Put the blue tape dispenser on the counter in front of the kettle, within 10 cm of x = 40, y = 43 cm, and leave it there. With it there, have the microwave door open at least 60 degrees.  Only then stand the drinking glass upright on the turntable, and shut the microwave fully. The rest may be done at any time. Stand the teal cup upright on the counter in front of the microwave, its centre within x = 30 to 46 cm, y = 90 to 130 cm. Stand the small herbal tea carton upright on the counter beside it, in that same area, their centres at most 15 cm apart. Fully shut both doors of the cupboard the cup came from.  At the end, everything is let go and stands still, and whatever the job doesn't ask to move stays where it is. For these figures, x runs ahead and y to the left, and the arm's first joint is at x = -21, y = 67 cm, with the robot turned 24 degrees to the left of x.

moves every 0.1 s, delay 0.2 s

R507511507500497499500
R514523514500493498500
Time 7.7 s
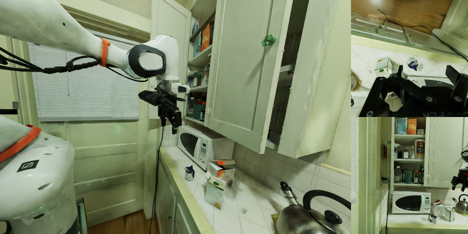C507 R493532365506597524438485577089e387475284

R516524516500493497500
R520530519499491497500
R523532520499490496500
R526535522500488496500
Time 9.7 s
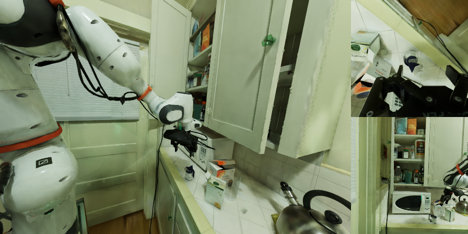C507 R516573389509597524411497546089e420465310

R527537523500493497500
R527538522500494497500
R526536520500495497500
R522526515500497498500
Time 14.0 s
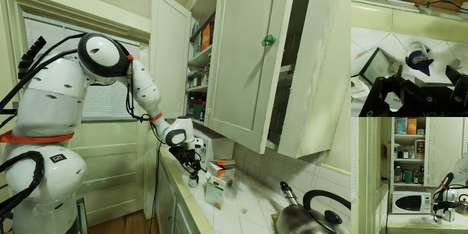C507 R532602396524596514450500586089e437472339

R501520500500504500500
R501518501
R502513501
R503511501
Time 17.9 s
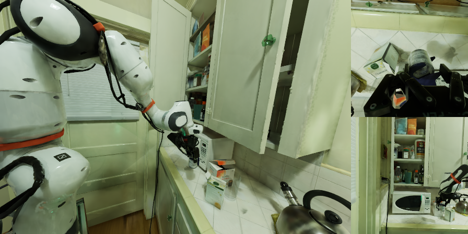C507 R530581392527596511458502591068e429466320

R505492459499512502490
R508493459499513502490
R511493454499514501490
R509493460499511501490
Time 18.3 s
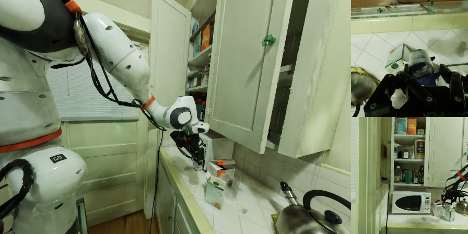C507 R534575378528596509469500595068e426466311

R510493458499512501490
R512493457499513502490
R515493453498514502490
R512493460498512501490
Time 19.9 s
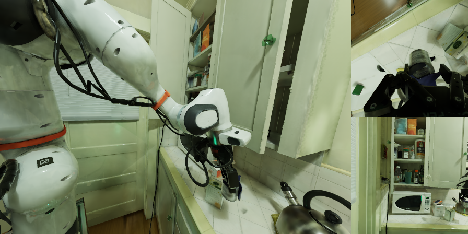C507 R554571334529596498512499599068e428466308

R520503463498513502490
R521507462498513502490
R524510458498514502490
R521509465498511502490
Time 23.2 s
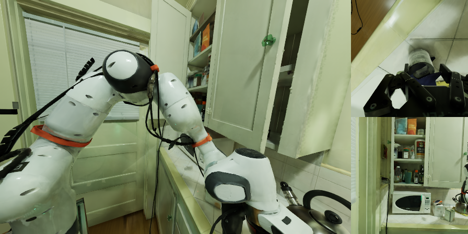C507 R575614306525596488540501592068e465486334

R501502499
R500502499
R499502500
R499502500
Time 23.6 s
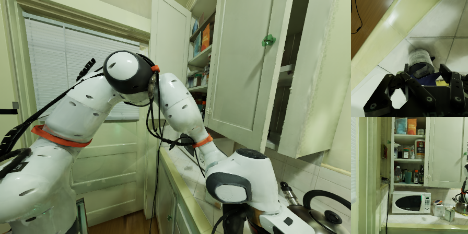C507 R576614306525596488540501592068e466487334

R499502500500500500515
R499502500500500500515
R499502500500500500515
R499501500500500500509
R500498500
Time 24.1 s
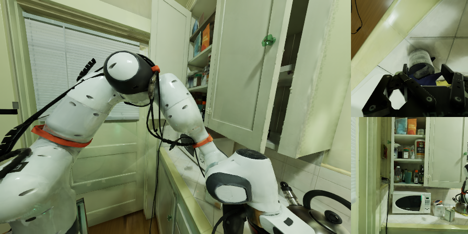C507 R576615306525596488540501592078e466487334

R501495501
R501494501
R500495501
R498496501
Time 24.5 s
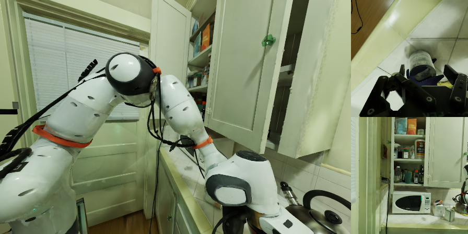C507 R576616306525596488540501592083e467488334

R497497501
R497497500
R493482502
R488468504
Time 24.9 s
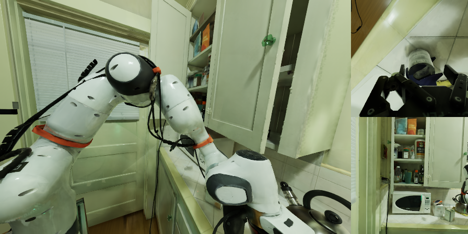C507 R576615306526596488540501592083e466487334

R481452509
R472443515
R462440526501501503500
R455442534502501503500
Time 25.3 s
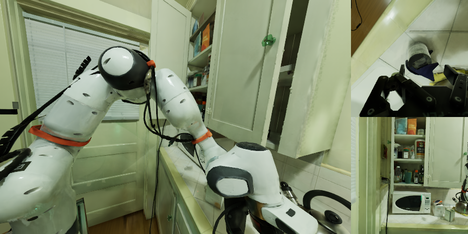C507 R577609306527595488539501592083e463485334

R450447541502502503500
R448450545502502503500
R447454548501502500500
R447456550501502498500
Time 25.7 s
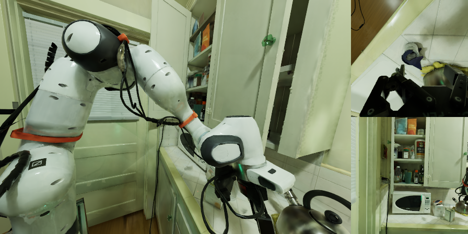C507 R569588316527595487538502592083e447473328

R451465547500502494488
R456472543499502491488
R460478539498502489490
R470487526498502492500
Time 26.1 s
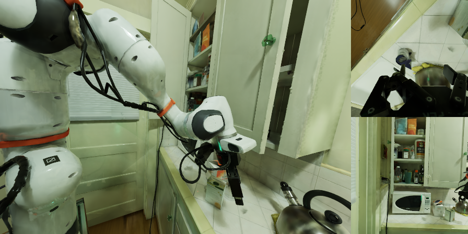C507 R558575330531594485538502592076e432467314

R474492525496503489500
R476494525493503485500
R480497520493503487500
R478499526492503484500
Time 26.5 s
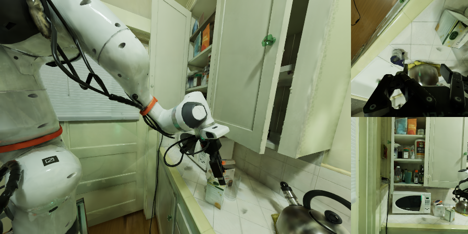C507 R550569341542589483538500593070e425466305

R479498527491503481500
R479498532491502478500
R478499537492501478500
R482500530493501482500
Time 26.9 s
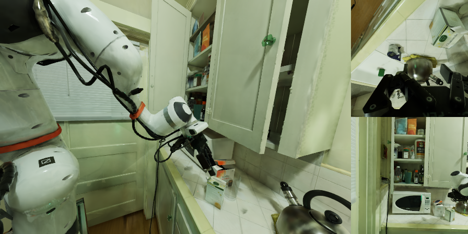C507 R545568351556579476538501593071e421465306

R485502531495499484500
R487504533495497484500
R487507539495495484500
R491508530496497488500
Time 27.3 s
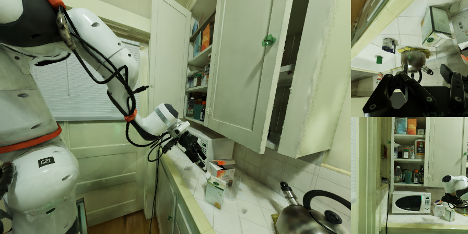C507 R539567363569567473536501593070e420465309

R492511533497496489500
R493511535497494490500
R493512542497492489500
R495511534498494491500
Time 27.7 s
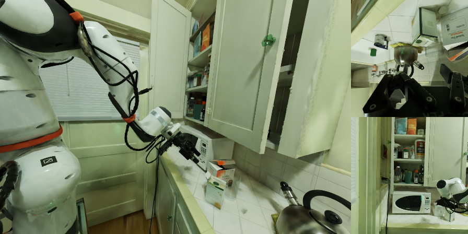C507 R535568373577558475531500595071e421465313

R496512536499493492500
R497513540499492492500
R496514546499490492500
R498512538499492493500
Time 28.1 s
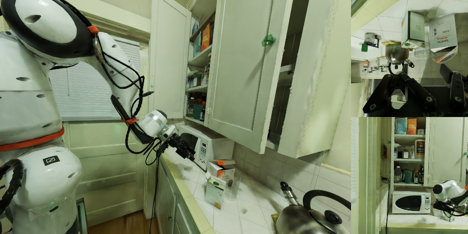C507 R531571383583552480523500597071e422465319

R498514540500491493500
R498515543500490493500
R496516549500488493500
R497515540500491495500
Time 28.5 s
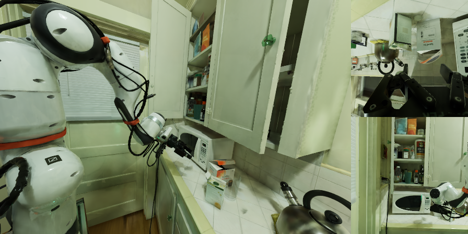C507 R529574393587548488514501599071e424466324

R498516542501490495500
R498517545501489495500
R497519551501487495500
R497518542501490496500
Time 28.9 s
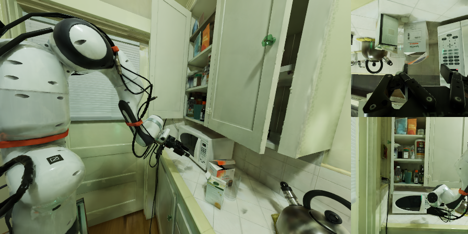C507 R527576404590544496504501600071e426467330

R500520544501488497500
R503521547501485497500
R505520547501484497500
R508521546502483498500
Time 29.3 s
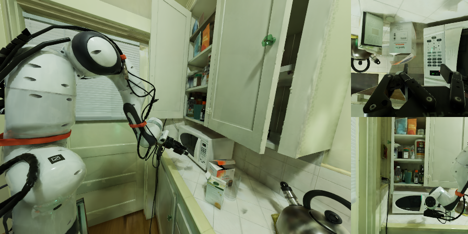C507 R526579415591540506493502600071e428469337

R511521542502484499500
R512520537501485500500
R512518528501488501500
R512517523501490502500
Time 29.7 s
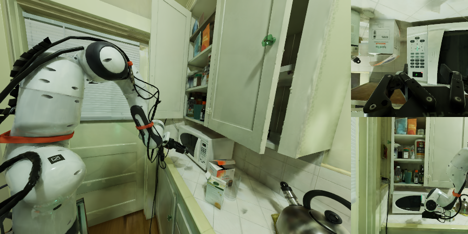C507 R527582426591537520477502597071e431472342

R511515519501491502500
R510514517501491502500
R510514516501492502500
R509514514501493502500
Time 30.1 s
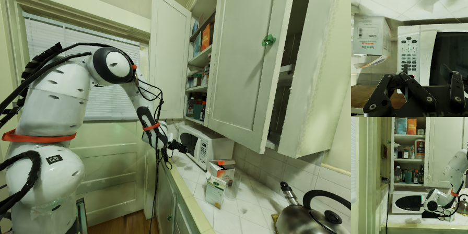C507 R530584431589536529468503595071e434474345

R508514514501493502500
R508514514501493502500
R507514512501494502500
R505513509501495502500e512507506
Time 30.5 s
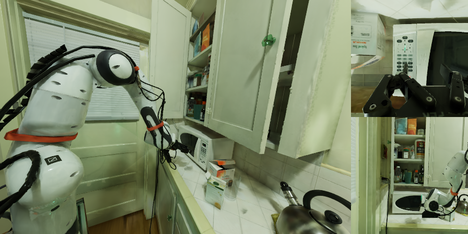C507 R532584434587536534463503593071e436475347

R503513507500496503500e511506505
R501512506500497503500
R500511506500497503500
R499511507500497502500
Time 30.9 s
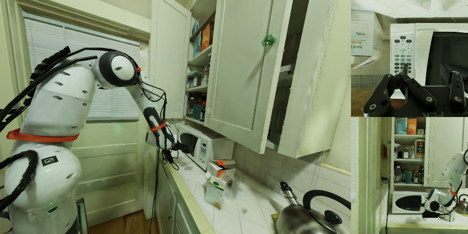C507 R534585435586536536460503592071e437476347

R499510506
R500507504
R500504503
hold
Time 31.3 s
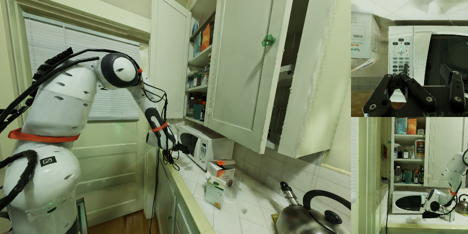C507 R534587436585537538459502591071e438476348

hold
R500498499
R500498498
R499499498
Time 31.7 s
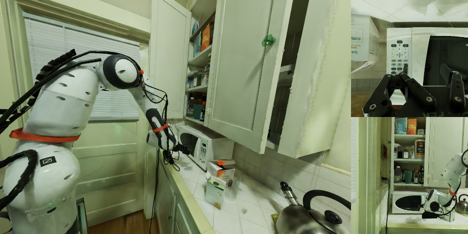C507 R534588437584538538458501591071e439477349

R499499499
R499499499
R499499499
R499499499
R499499499
R499499499
R499499499
R499499499
R499499499
R499499499
R499499499
R499499499
R508500504
R516502510
R525502514
R530505518
R527508516
R525510515e521516512
R523511514e521515510
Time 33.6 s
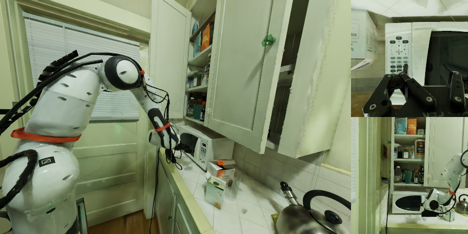C507 R538586439585537538459500591071e441478349

R521509513
R517508511
R515508511
R513508512
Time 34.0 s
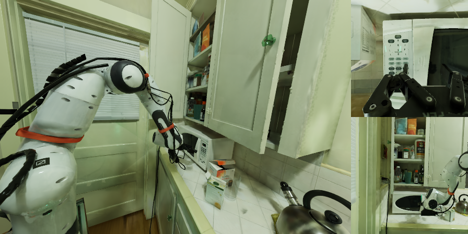C507 R543587441585537538459500591071e444480351

R514508512
R515508512e517512505
R515508511e518512504
R513508509
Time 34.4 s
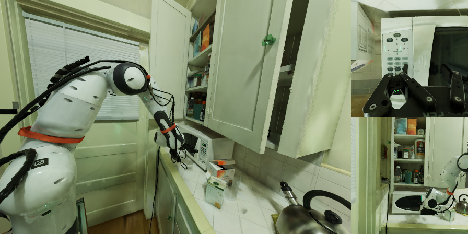C507 R546587442585537538459499591071e446481351

R511508507
R508508507
R506508507
R505507506
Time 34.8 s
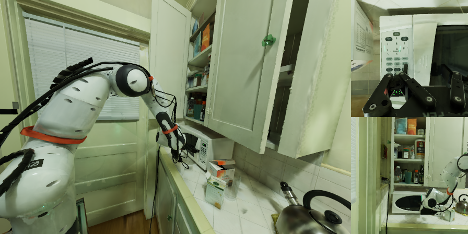C507 R548587443585537538459500591071e449483351

R504505503
R502503501
hold
hold
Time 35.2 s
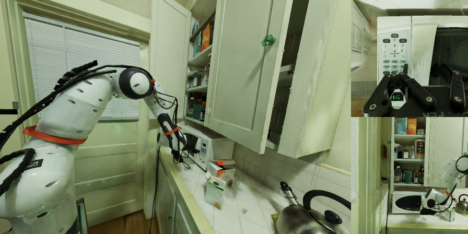C507 R549589445584537538458501591071e450484352

R499498499
R499498499
R499498499
R499498499
R499498499
R499498499
R499498499
R499498499
R499498499
R499499499
R499499498
R499500498
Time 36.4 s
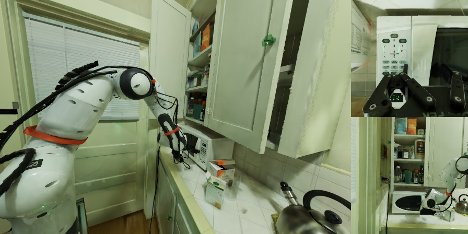C507 R550589445584537538458501591071e451485352

R499500498
R499501498
R499501498
R499501498
R499500498
R499500499500501500460
R500499499500501500460
R500499499500501500460
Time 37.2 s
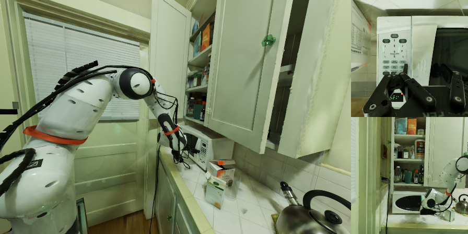C507 R549589445584538538458502591070e450485352

R500500500500500500460
R499500503500500500460
R498500505500499500460
R498500505500499500460
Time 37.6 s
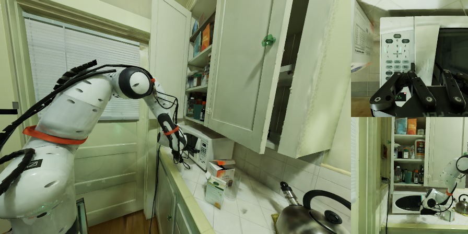C507 R550589444585538537459501591044e450484352

R498500505501499500460
R498500505
R498500505
R498500505
R498500505
R487500501500502500490
R476500497500505500490
R462500492501509499490
R450500489501511499490
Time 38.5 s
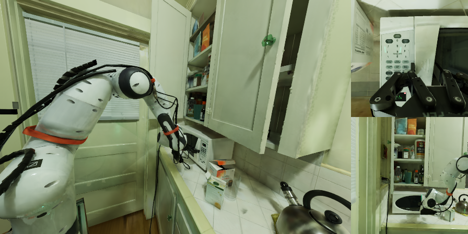C507 R550589443585538537460501592044e450484352

R453500490501509499490
R450500492501509500490
R449500494500509500490
R448500495500510500490
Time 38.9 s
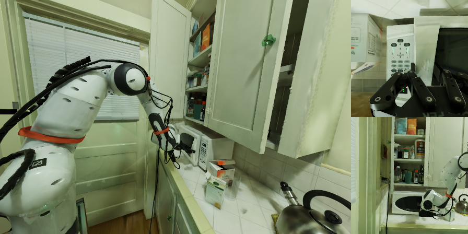C507 R540589440589538527470501595044e444481351

R445500497500511500490
R444500499500511499490
R444500501500511499490
R445500504500511499490
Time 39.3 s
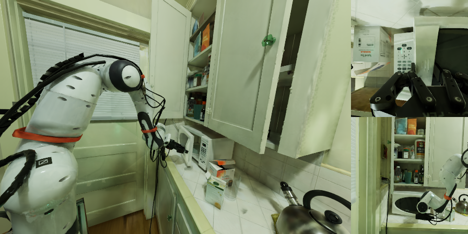C507 R526589437591538516482501598043e438478351

R447500506500511500490
R449500507499511500490
R451500510499511499490
R455500512498512499490
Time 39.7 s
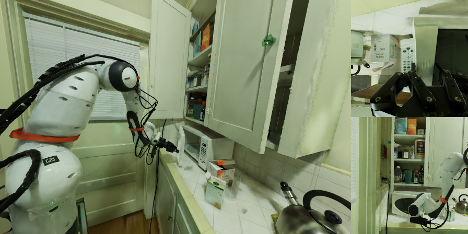C507 R511589437592538505494500600042e433478353

R458500512498513498490
R461500514498514498490
R461500516497514498490
R461501517497515498490
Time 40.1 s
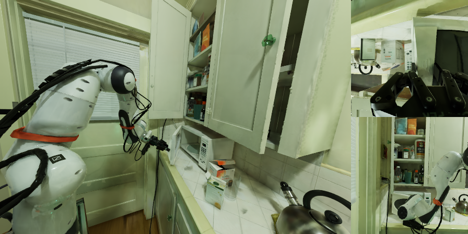C507 R493589440592539494507499600042e428479358

R461501519497515498490
R461501521497515498490
R461501522497515498490
R462501524497516498490
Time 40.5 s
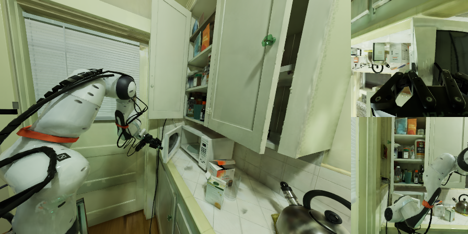C507 R480589445590539483519499598041e425485366

R462501526497516499490
R465501526496516499490
R474501520496513499490
R479501518496512499490
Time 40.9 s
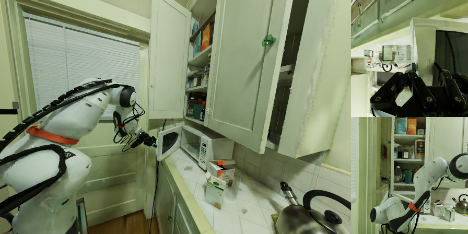C507 R467589452587539472531499595041e422493375

R483501516496511499490
R485501515496510499490
R487501513496509499490
R490501511496508499490
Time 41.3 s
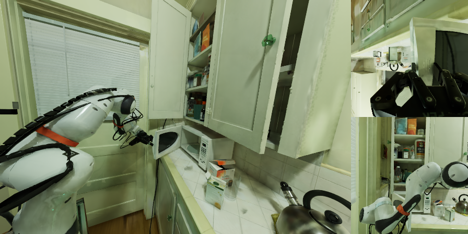C507 R461589457585539465539499592041e419501381

R492501509497507500490
R494501507497506500490
R494501506497506500490
R495501506497506500490
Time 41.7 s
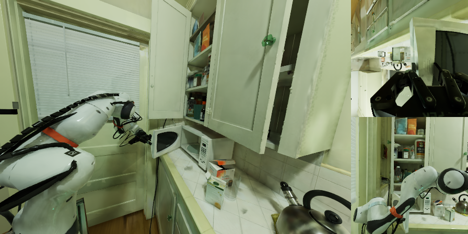C507 R456589462583539459545499589041e417508386

R495501505497505500490
R497501503496505499490
R499501501496504499490
R501501500496503499490
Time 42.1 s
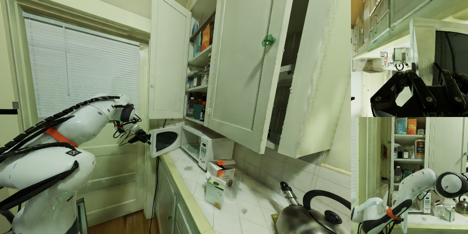C507 R454589464581539457547499588041e415512388

R502501498497503499490
R503501497497502499490
R503501497497502499490
R503501497497502499490
